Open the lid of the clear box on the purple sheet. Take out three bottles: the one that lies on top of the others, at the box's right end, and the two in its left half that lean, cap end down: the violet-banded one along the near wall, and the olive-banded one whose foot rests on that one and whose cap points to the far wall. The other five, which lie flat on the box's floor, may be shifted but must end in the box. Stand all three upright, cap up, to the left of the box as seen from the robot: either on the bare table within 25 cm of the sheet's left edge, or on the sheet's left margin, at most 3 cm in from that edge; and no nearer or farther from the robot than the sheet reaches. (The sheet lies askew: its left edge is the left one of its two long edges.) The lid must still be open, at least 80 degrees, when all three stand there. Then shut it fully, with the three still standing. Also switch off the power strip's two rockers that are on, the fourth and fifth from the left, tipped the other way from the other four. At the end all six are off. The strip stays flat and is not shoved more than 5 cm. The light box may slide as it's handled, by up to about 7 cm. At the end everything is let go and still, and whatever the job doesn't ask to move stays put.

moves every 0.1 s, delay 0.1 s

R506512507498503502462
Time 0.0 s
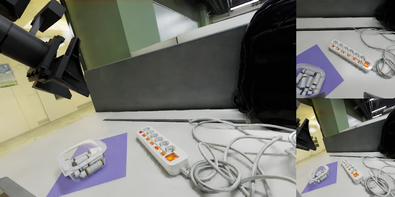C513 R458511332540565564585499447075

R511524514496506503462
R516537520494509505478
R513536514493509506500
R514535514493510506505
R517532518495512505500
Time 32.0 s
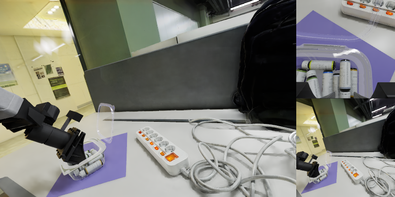C513 R426574362547577543568499427036

R503508499
R503505498
R503503500
R503503500
R503503500
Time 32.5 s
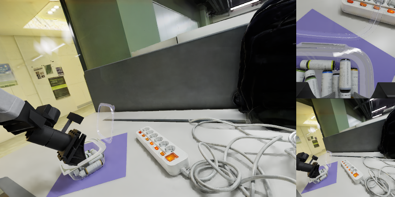C513 R426576362547577543569499427036

R503503499
R503502499
R502501499
hold
hold
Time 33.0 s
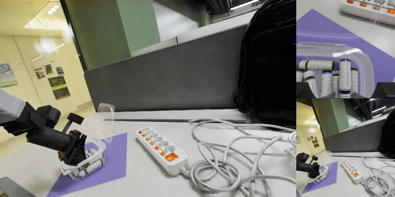C513 R427576362548576543568498427036

R501500499499500499465
R501500499499500500465
R500500500500500500480
R499500500500500500483
R499500500500500500483
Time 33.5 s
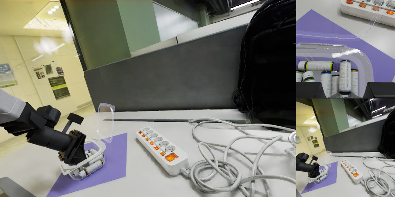C513 R427576362549576543568497427019

R500500500500500500483
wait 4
R494477505504500500490
R488455510508500500490
R485441506508500501490
R485430508511501501490
R485424513513500501490
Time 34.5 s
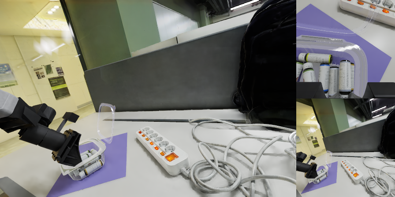C513 R424570356549578538569491429019

R483423514513499501490
R482443513506494500490
R481463513500490499490
R483474513496486497490
R484477513494483495490
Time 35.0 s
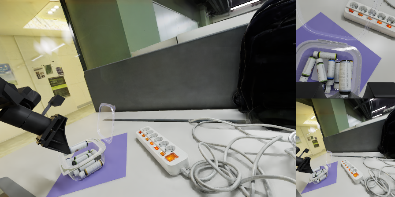C513 R419556355548579539575487435019

R484480514492481495490
R484482513491480495490
R483482514491479495490
R483482513491479495490
R482483513491479495490
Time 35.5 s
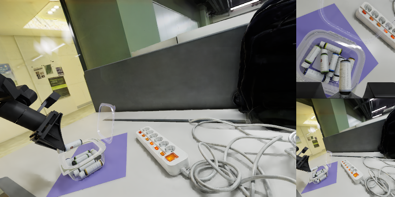C513 R416553355547581534585469458019

R483483512491479495490
R483484512490479496490
R483484512490479496490
R483485513491479496490
R483486512491479496490
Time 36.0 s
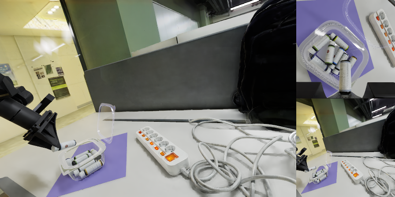C513 R412551355547584529588455487019

R483486511490479496490
R483487511490479496490
R484487512490479495490
R485486512490480494490
R485487511490480494490
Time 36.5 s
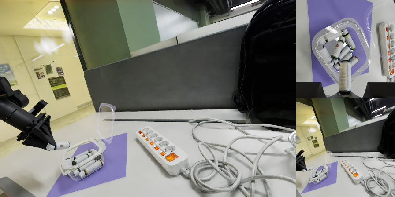C513 R409549355548585523583448519019

R486487511491480495490
R486488511491480494490
R486488511491480494490
R486489511490480494490
R486489510490480494490
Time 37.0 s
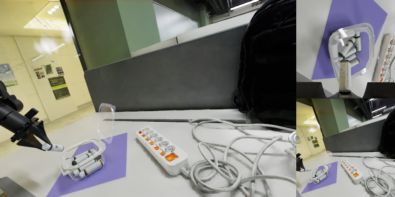C513 R405549356550585518571448548019

R486490511490480494490
R486490511490480494490
R486491511490480494490
R486491510490480494490
R486491510490480494490
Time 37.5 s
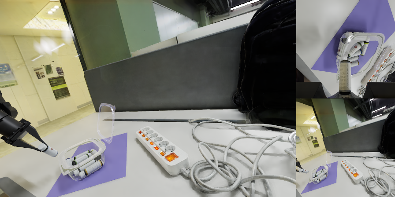C513 R401549356553583514551455573019

R486492510490480494490
R486493510490480494490
R486493510490480494490
R486493510489480494490
R486493510489480494490
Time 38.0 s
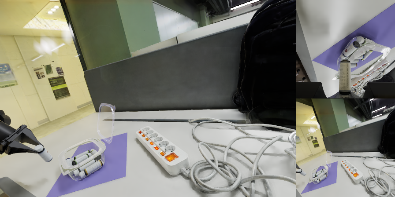C513 R397549357558581511527468591019

R486494510489480495490
R485494509489480495490
R485494509489480494490
R485494509489480494490
R487499506488480494490
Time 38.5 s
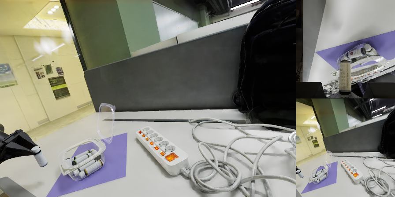C513 R393551357563577509500488599019

R489503504487481493490
R491511504490484493490
R493521503492487493490
R495525502496492494490
R497523502498496496490
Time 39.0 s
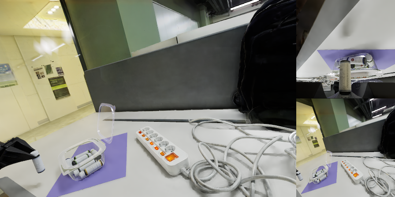C513 R391557358567573511484501599019

R497517502501498497490
R497512502
R497510501
R497508501
R498507501
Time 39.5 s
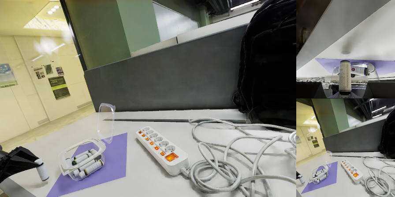C513 R391563358569572511482502598019

R500507502501500500490
R501507502
R502507502500501501490
R502505502
R500503502
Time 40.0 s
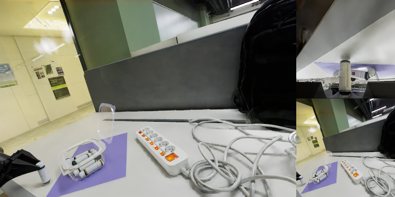C513 R391566358569572511482502598019

R500501502
R500501502
R500501502
R500501502
hold
hold
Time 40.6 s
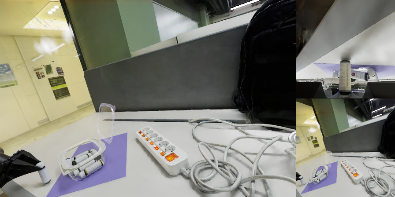C513 R391566358569572511482502598019

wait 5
R499501500
R499503500
R499503500
R500503500
R500503499
R500502499
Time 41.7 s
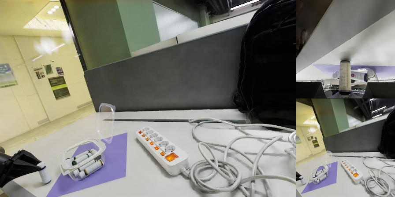C513 R391567359568572511483501598019

R500502499
R500502499
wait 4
R500501499500500499528
R500501499500500499528
R500501499500500499525
hold
R500497501
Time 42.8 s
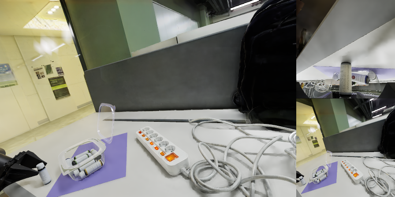C513 R391568359569572510483502598046

R500497501
R500497501
R500497501
R500497501
R500497501
R500497501
R500498500
R490475502503500504500
R480452504506500508500
R481442507507501514500
R480439510508501520500
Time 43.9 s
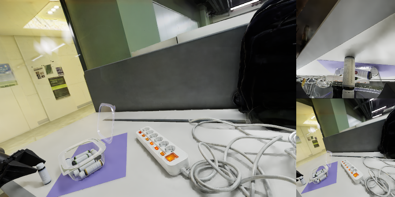C513 R391561358569572509483503598046

R486446507507505523500
R491459504506507523500
R498484504505512519500
R505500504504517515500
R507503505506521513500
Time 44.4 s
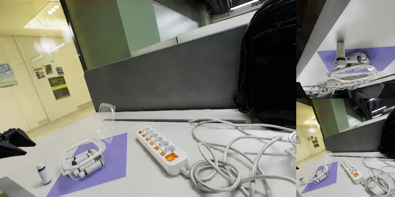C513 R389548360554584510493492599046

R506502506508523512500
R506505506509523512500
R506506505509523512500
R505506507510524512500
R504505509511524512500
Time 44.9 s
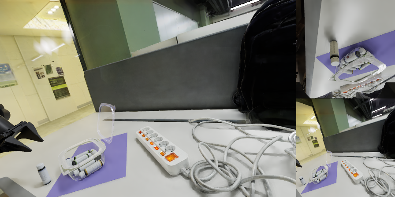C513 R394547362546588506522482596046

R503501509511520512500
R501498507510517511500
R499493507510514510500
R499487507510513510500
R501486510512516512500
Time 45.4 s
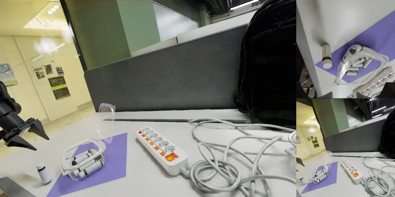C513 R397548363541591505543475587046

R504487512514520513500
R507492509514522513500
R508494506512523512500
R507493503512523512500
R507493503512523513500
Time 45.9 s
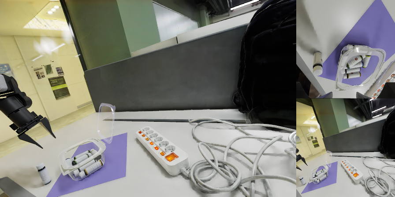C513 R401549366534594508566470569046

R506493504513523513500
R507492504512523513500
R506492504512523513500
R506493505512523513500
R506494505513523512500
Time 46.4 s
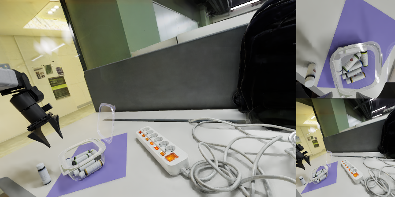C513 R406551368527596512586471542046

R506494505513523512500
R506494504512523512500
R506494505512523513500
R506494506512523513500
R506494506512523513500
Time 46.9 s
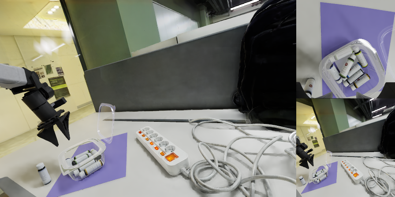C513 R410554371521596519597476511046

R506495506513523512500
R506495506513523512500
R506495505512523512500
R506495505512522513500
R504497504510518511500
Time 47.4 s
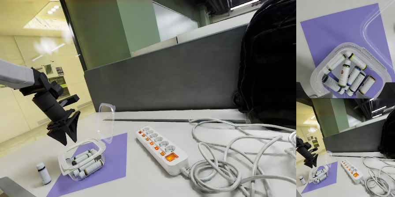C513 R414558374518594527597487480046

R501498501507513509500
R498498501505509507500
R498497501504507506500
R499496502504506505500
R500497502504506505500
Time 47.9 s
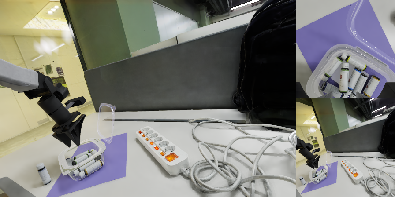C513 R415561374517594529594493466046

R500499501503506504500
R500498501503505504500
R500497501503503504500
R500496501502502503500
R500495500502501503500
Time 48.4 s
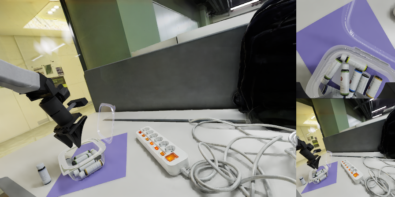C513 R416563374517594529592495461046

R499494501502500503500
R499494501502500503500
R499494501502500503500
R499494501502500502500
R499494501
R499494501
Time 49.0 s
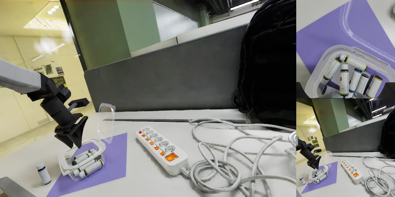C513 R416563374516594529592496461046

R499494501
R500496501
hold
hold
hold
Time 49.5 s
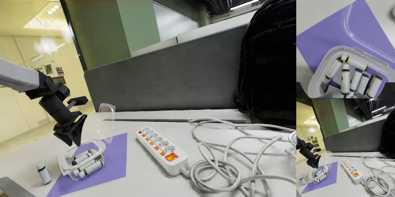C513 R415561374516594531592497461046

R501516498498500500489
R502531497496501500489
R502536495494501500500
R503540495493501500500
R503545495493501500500
R503547494493500500500
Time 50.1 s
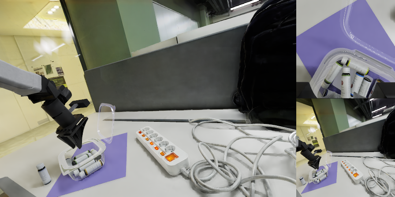C513 R416567376516593532592498460034

R502545493493500500500
R502542494493499500500
R502539494494499499500
R501533493494499499500
R501532492493499499500
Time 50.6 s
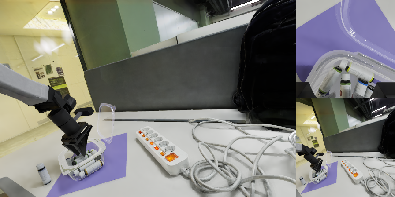C513 R417575376516594532591498460034

R501531493494499500500
R501529494494499500500
R501520497496499500500
R501512501499500500500
R501511501
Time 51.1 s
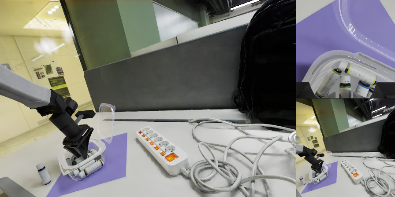C513 R417577377516593532591498459034

R501512498
R501513496497499500500
R501513496497499500500
R501513496497499500500
R500512496497499500500
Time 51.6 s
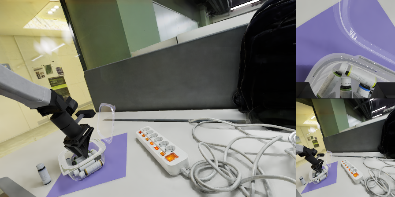C513 R417577378516593533591499459034

R500512496497499499500
R500512496497499499500
R500511496497499499500
R500508497
R500503498
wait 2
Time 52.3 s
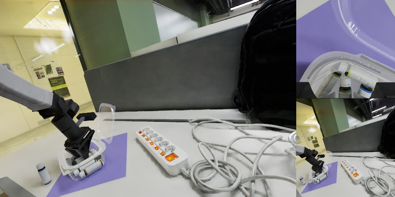C513 R417580377515594531592498460034

R500500500500500500466
R500500500500500500466
R499500500500500500480
R500500500500500500481
R500500500500500500481
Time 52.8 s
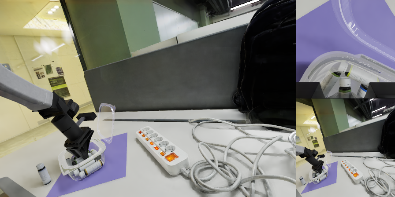C513 R417580377515594531592498460021

R500500500500500500481
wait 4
R495476505503500500490
R489452510507499500490
R490438508508499500490
R490425509510500501490
R493414511513500500490
R495427517514501500490
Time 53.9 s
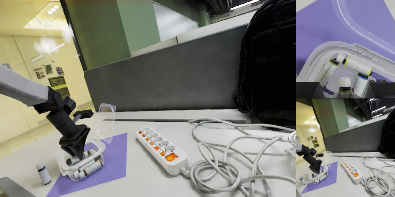C513 R416571372515595526592496461021

R498426514514502499490
R507439501511503498490
R517447489510505497490
R521453485510506497490
R528464478509507496490
